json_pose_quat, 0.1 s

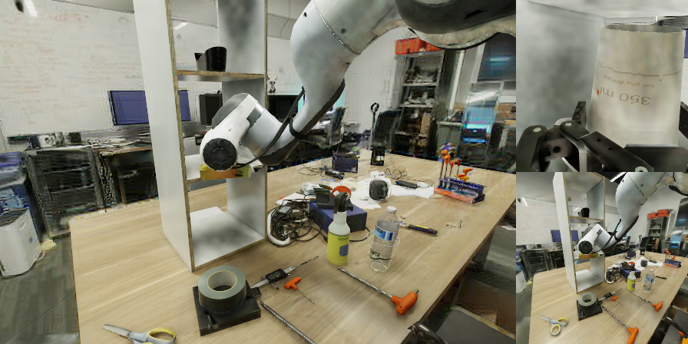R 829 55 420, 88 -47 -5, 47 88 -1, 80. Camera 78 430 551, 78 -55 -29, -57 -82 -1
{"arm": {"position": [0.829, 0.055, 0.420], "rotation": [0.666, 0.170, 0.706, -0.169], "gripper": 0.080}}

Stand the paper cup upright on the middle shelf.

{"arm": {"position": [0.839, 0.057, 0.418], "rotation": [0.671, 0.161, 0.707, -0.154]}}
